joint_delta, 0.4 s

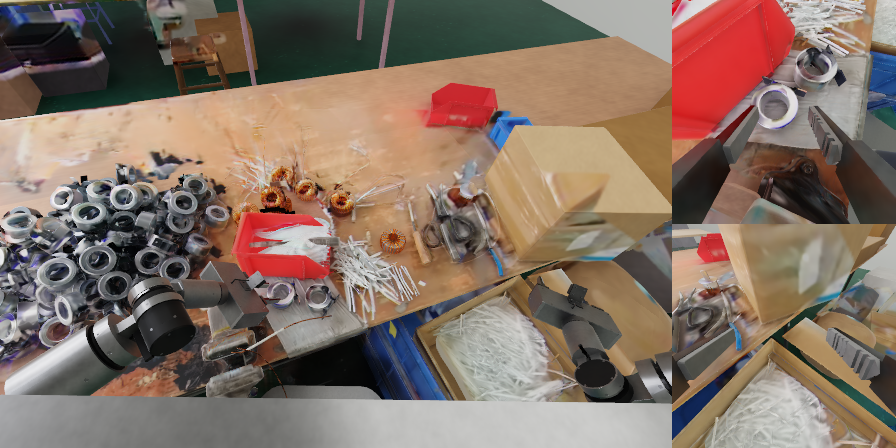R joints 145 -38 -44 103 -22 -84 -32, 425 -564 123, 78 -40 -48, -45 -89 0, 78. L joints 69 90 -39 -83 -17 57 0, 410 131 96, 38 -51 -77, -78 -62 2, 42. Torso joints 10. Base. Camera 80 -2 809, 60 -3 -80, 1 -100 4

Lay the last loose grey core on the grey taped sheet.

L638423414319549440464499 B500500500
